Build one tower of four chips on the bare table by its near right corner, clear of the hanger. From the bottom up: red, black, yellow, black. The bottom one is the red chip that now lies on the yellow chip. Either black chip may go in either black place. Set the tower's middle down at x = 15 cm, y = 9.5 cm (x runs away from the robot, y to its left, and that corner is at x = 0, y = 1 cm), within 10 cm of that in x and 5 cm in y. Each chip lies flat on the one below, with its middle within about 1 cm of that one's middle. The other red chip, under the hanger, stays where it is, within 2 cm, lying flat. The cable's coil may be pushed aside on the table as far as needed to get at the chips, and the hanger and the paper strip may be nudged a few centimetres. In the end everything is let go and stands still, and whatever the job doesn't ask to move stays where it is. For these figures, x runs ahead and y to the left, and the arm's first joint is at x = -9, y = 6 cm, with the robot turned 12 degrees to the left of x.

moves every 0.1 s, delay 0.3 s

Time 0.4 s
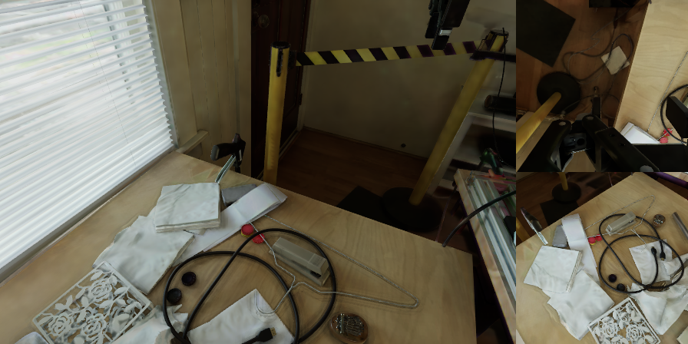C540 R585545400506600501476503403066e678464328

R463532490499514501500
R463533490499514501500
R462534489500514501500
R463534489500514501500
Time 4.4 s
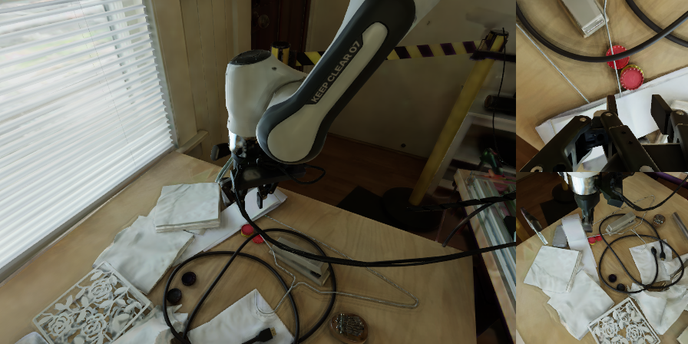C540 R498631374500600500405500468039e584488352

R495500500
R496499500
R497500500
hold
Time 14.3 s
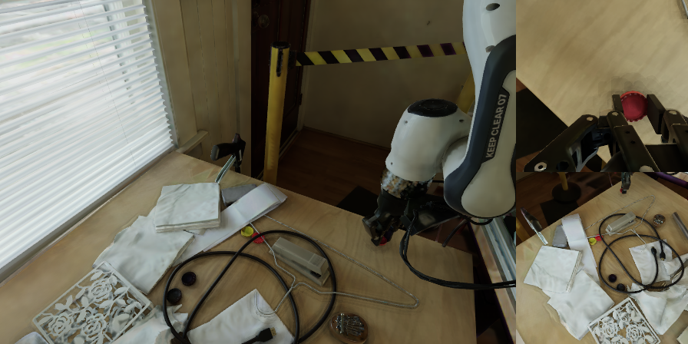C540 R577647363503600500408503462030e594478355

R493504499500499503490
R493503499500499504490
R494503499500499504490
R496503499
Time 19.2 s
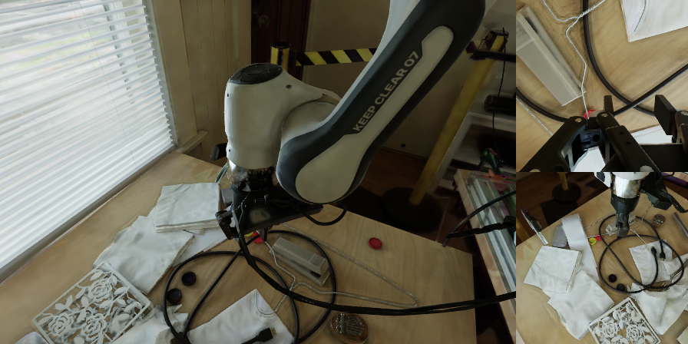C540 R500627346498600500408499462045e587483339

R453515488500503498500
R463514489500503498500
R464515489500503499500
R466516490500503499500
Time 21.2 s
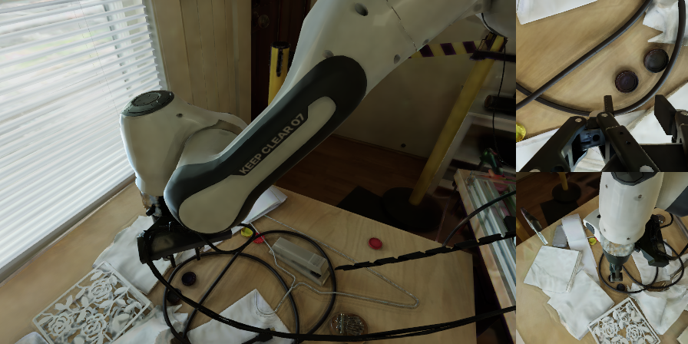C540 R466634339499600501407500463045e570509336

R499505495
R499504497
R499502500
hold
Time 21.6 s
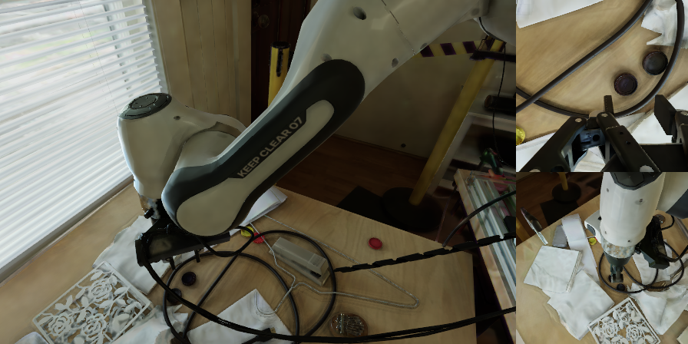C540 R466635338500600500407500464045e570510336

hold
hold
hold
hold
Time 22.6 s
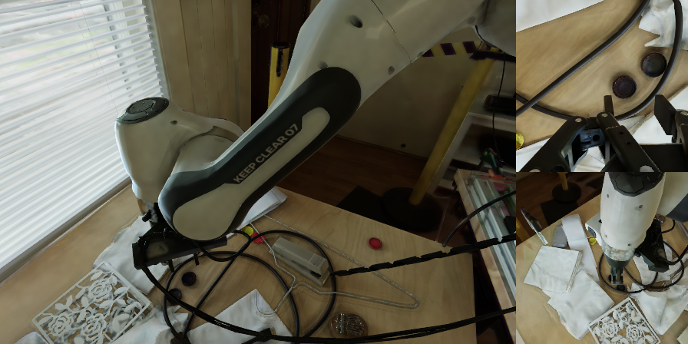C540 R466636338501600500406501467045e569512335

R493521502500502503500
R492518501500502503500
R492515501500502503500
R492513501500501503500
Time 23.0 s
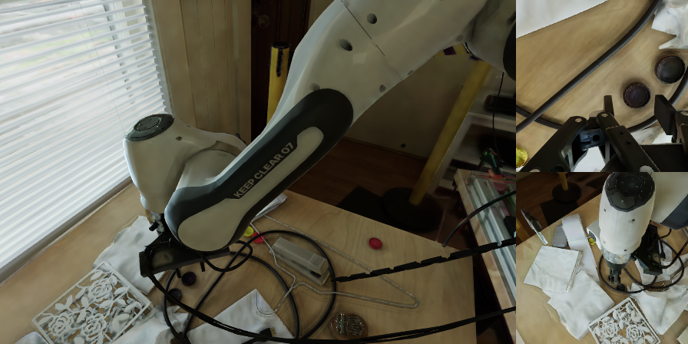C540 R468643339503600500405503470045e568515335

R492512502500501503500
R493512502500501503500
R493512502500501503500
R493509502500500503500
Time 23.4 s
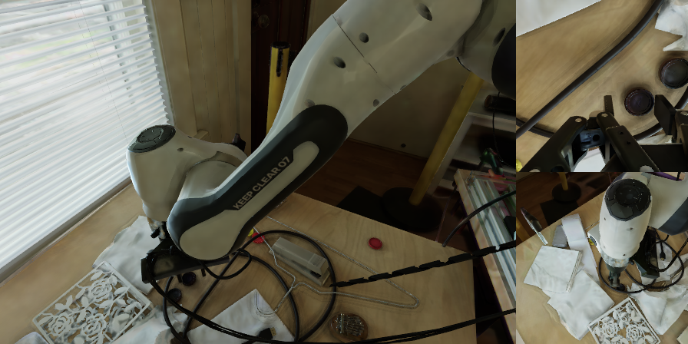C540 R467647338503600500404503471045e567519335

R493507502500500503500
R494505502500500503500
R494505502
R495505502
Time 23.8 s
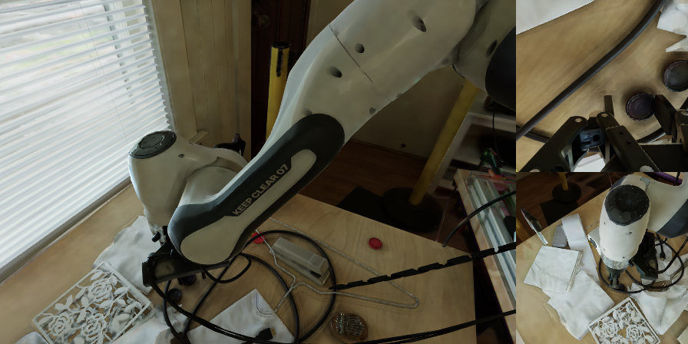C540 R467649339503600500404503471045e567521335

R495505502
R496505501
R497504501
R498501501
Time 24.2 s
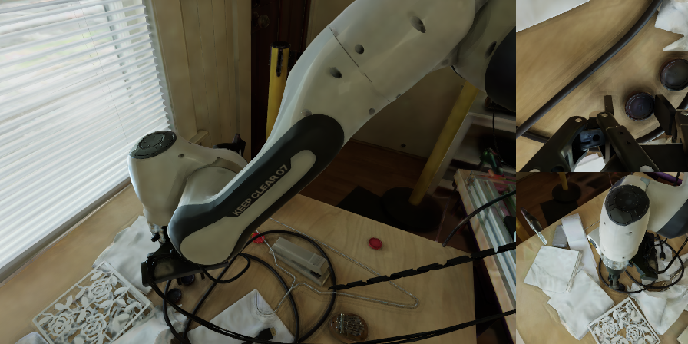C540 R467650339502600500404502471045e567521335

R500500500
hold
hold
hold
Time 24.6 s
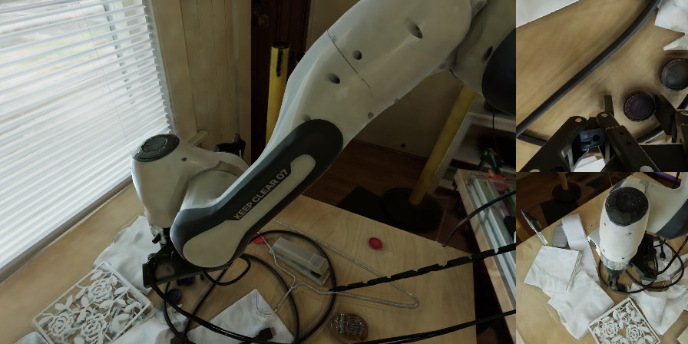C540 R466651339501600500404501472045e566522335

R501500500500500500460
R501500500500500500460
R502500500500500499460
R503501500500500499467
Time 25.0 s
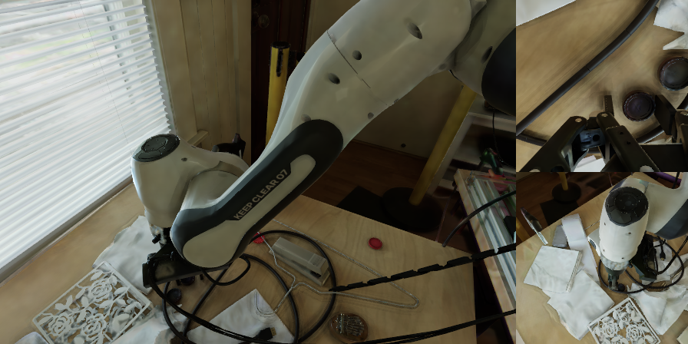C540 R466651339500600500404500472044e566522335

R504499499500500499470
R504498499500500499470
R504499499500500499470
R504499499
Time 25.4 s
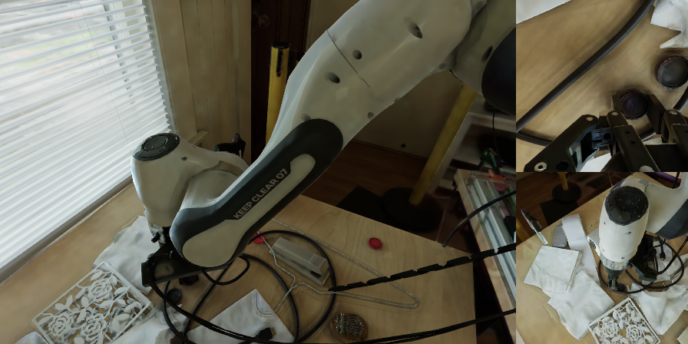C540 R465651339500600500404500472030e566522335

R504499499
R504499499
R504499499
R504484499
R504469499
R517453502
R532440505
R546444508
R556452509500498498490
R561462509500497499490
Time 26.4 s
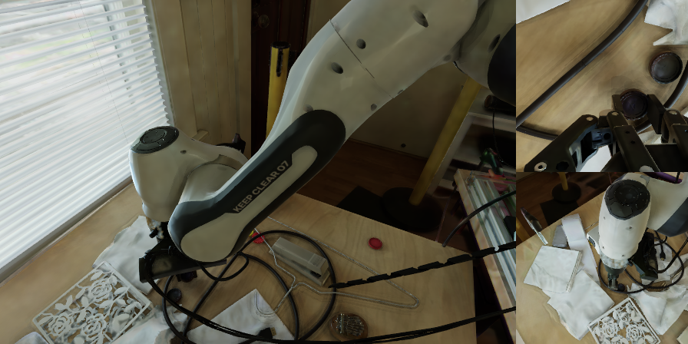C540 R465646339499600500404499472030e568518335

R550474506500497499490
R550478506500496499490
R550480506500496500490
R553480508500496501490
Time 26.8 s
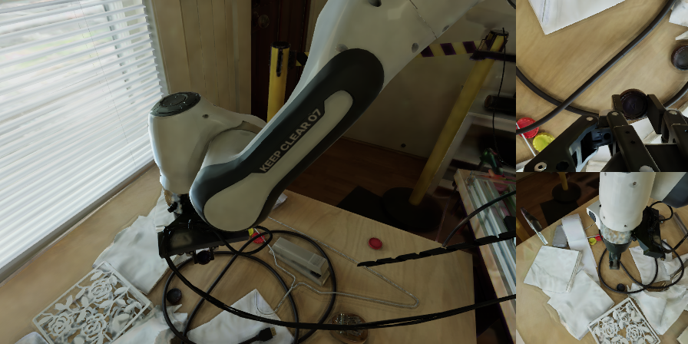C540 R476635342501600500404501473030e573502336

R543481506500496501490
R545481506500496501490
R547481507500496501490
R552482508500495501490
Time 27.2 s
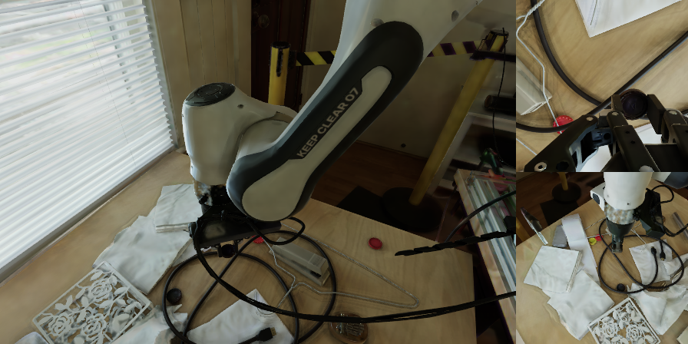C540 R488633345501600500404501471030e579493336

R542483506500496501490
R543483507499496501490
R545484507499496501490
R550485508500495501490
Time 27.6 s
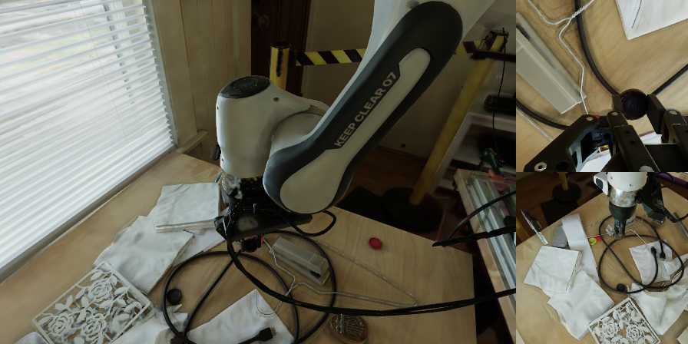C540 R499631347502600501405502470030e583486337

R540485506500496501490
R541486505500495502490
R543486506500495502490
R549488508500495502490
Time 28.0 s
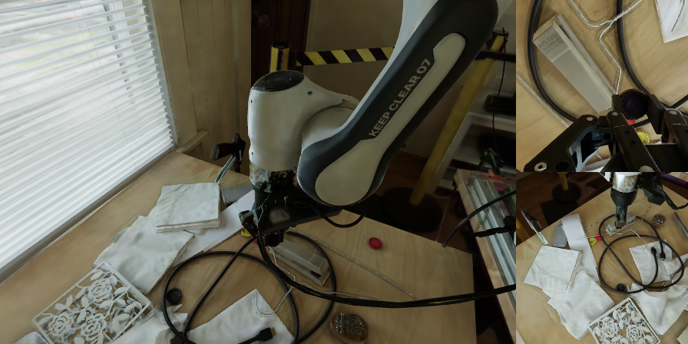C540 R512630350502600500405502469030e589480338

R540488507500496501490
R541488507500496501490
R542489507499495502490
R546490508499495502490
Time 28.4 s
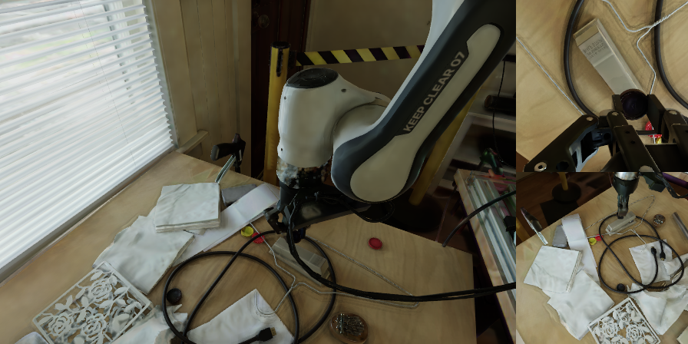C540 R524630352502600501406502467030e594476340

R537490506500495502490
R538491505499495502490
R540493504500495502490
R545495506499495502490
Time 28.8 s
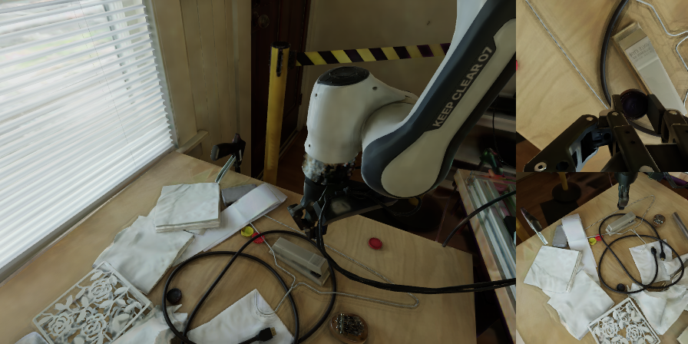C540 R536631355502600501406502466030e599472341

R536494504499496502490
R536495505499496502490
R537497504499496502490
R542499504499496502490
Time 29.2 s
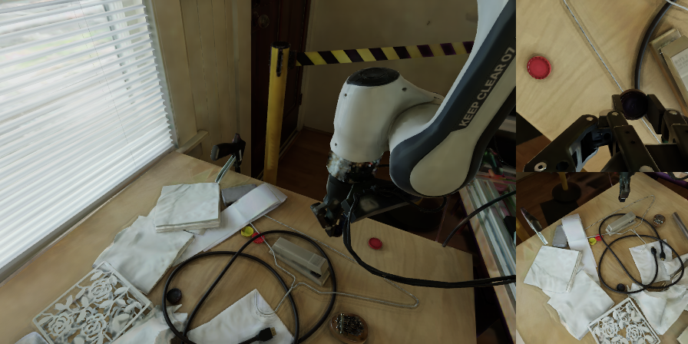C540 R547632358503600501407503464030e602470343

R533498502500496502490
R532502503500497503490
R532505503500497503490
R533509503499497502490
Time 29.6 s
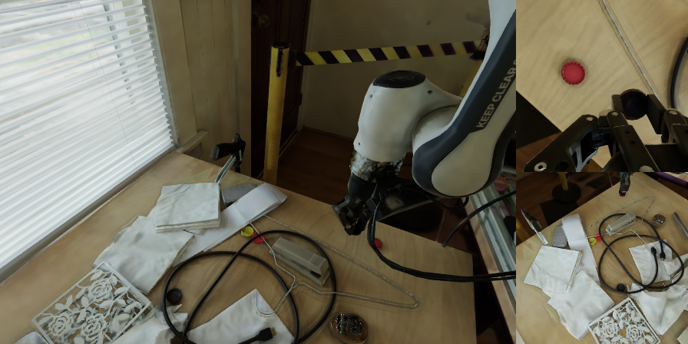C540 R559634360503600500407503463030e604469345

R526508503499497502490
R519512502500497502490
R512515501500497502490
R509517499500497501490
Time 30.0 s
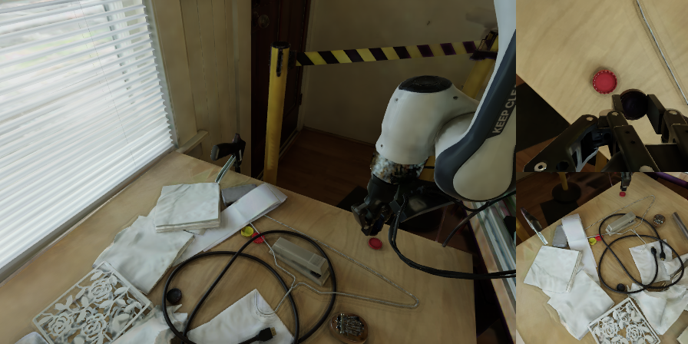C540 R569637362502600500407502463030e604470348

R507516499499497501490
R504514499499497501490
R500512499499497501490
R497510499500496501490
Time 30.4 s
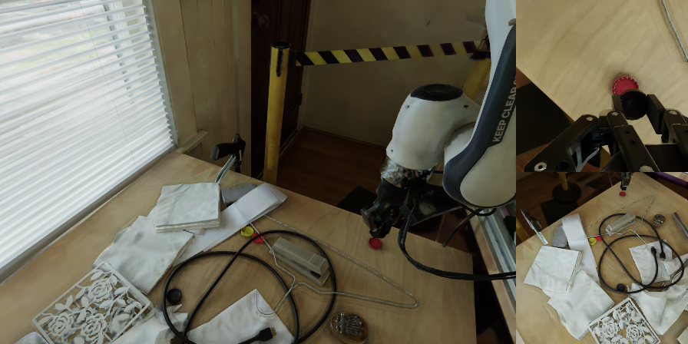C540 R574641363501600501407501463030e601472352

R494510498500496502490
R493510498500496502490
R493510498499496502490
R493508498499496501490
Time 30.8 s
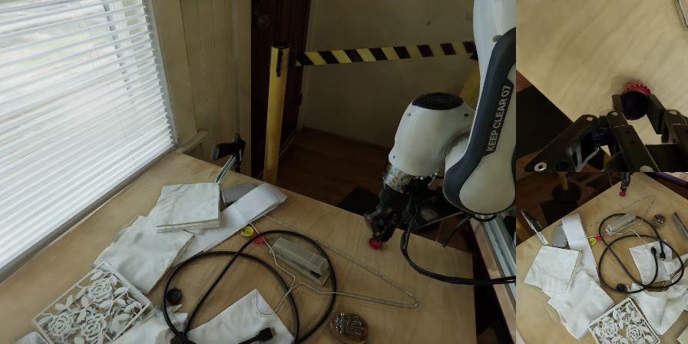C540 R577644363502600500407502463030e597476355

R493505498499496501490
R492502498499496502490
R492500498499497502490
R493499498499497502490
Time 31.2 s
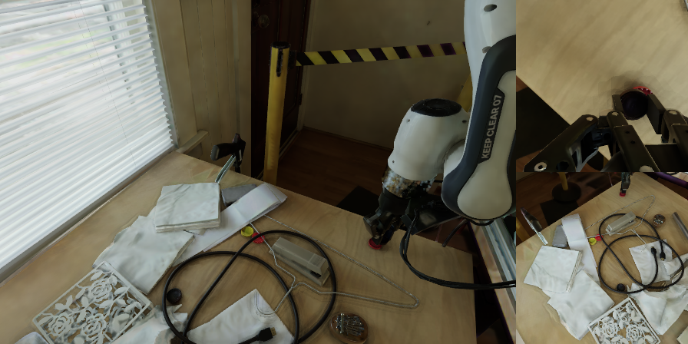C540 R577647363502600501407502463030e594478356

R493499498499497502490
R494499499500497501490
R496500499
R498500499
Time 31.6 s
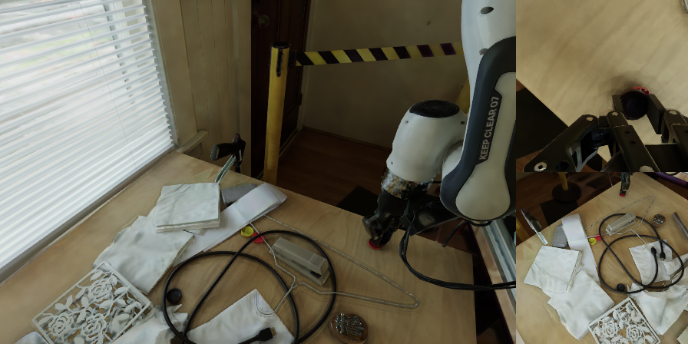C540 R576647363502600500407501462030e594479356

hold
hold
hold
hold
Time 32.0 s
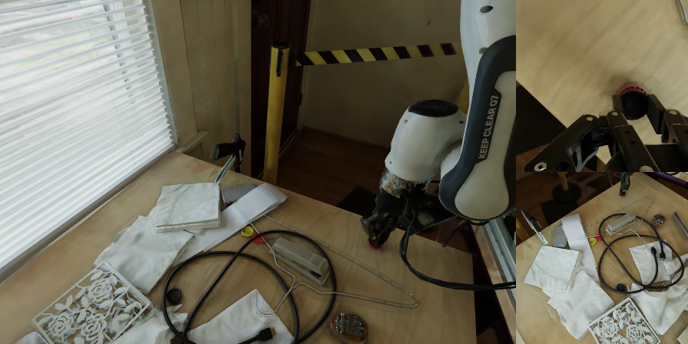C540 R575647363501600500408501461030e594479357

hold
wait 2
R501500502
R501500502
R500502502500501501490
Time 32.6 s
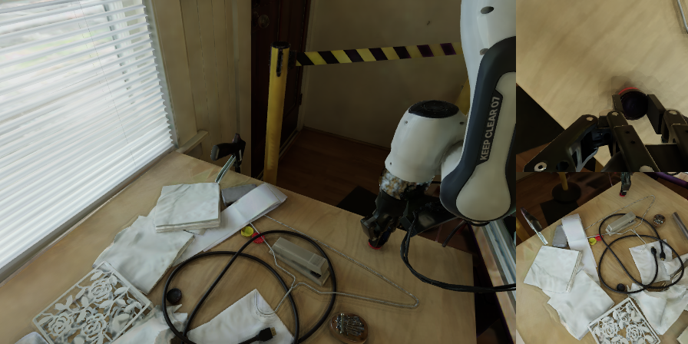C540 R575647362501600500409501460030e594479356

R499505502
R499505502
R499504501
R499503501
R499501501
R499500501
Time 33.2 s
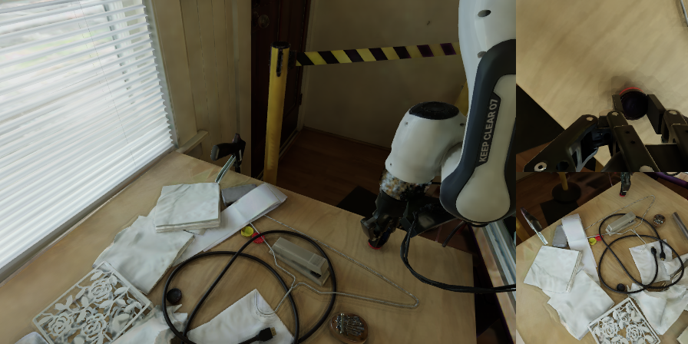C540 R575648363500600500409501460030e593480356

R499500501
hold
hold
hold
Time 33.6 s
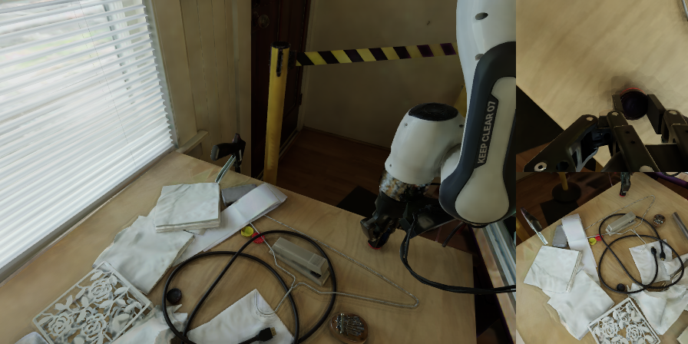C540 R575649363500600500408501460030e592480357

R499500498
R499500498
hold
hold
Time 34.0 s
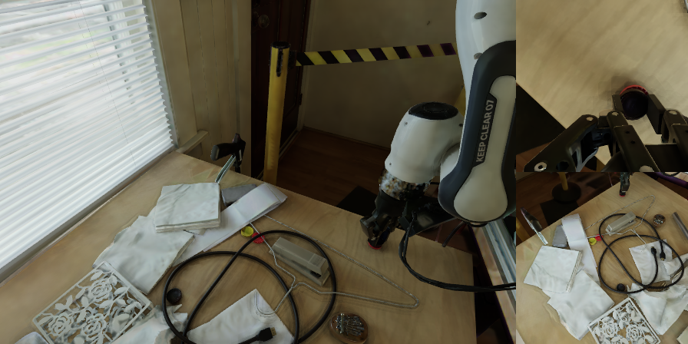C540 R575649364500600500408500460030e593480357

hold
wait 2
R500500500500500500514
R500500500500500500508
R500500500500500500508
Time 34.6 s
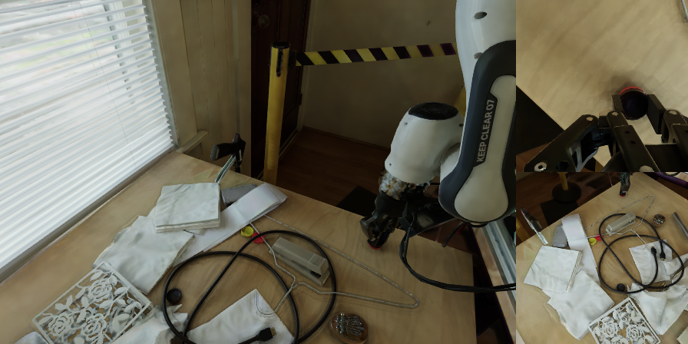C540 R575649363500600500408500460030e593480358

R500499500
R498486500
R496473500
R481460502500498500500
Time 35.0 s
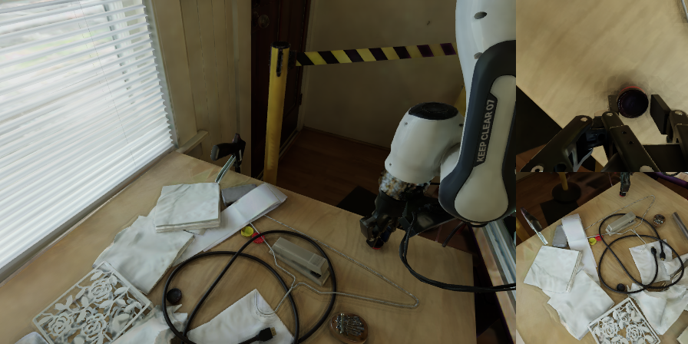C540 R575649363500600500408500460038e593480357

R469449503500496499500
R459451504500494499500
R455457503500493500500
R457467502500492499500
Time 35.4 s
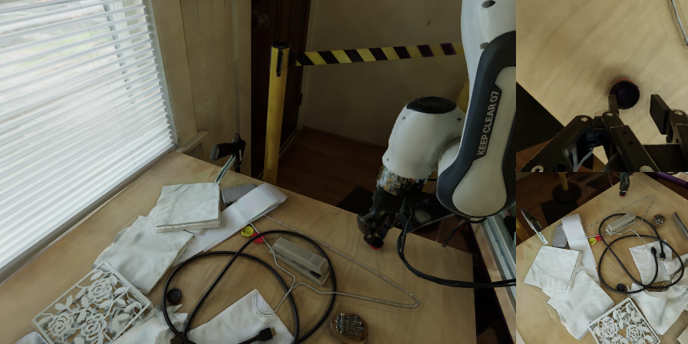C540 R573646364499600500408499460038e595478357

R459477504500492498500
R459484505500491498500
R457487506500492498500
R471492505499493497500
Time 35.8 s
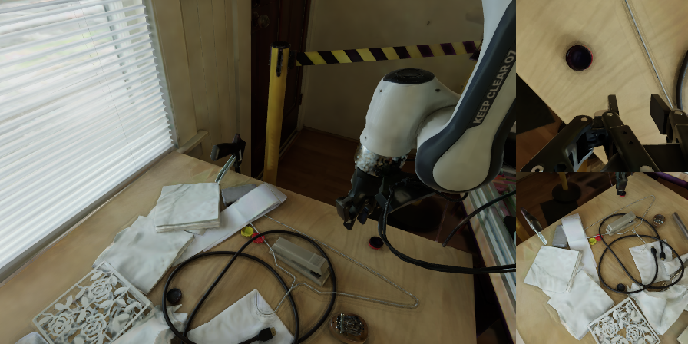C540 R557634365498600500411498455038e604470349

R470496505500493497500
R466499505500492497500
R459500505500492497500
R469501504500493497500
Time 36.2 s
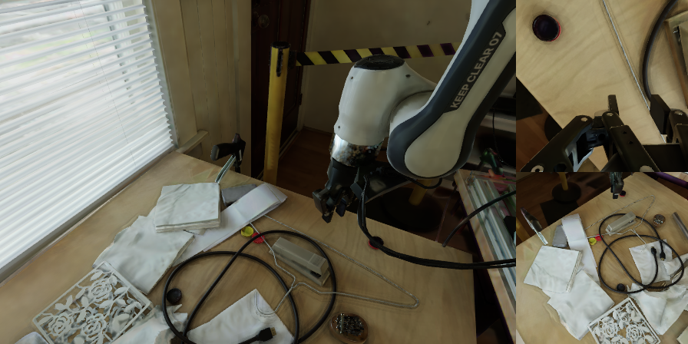C540 R544629366497600500414498449038e604470348

R466502504500493497500
R464503503500492497500
R457503504499491497500
R467503502499493497500
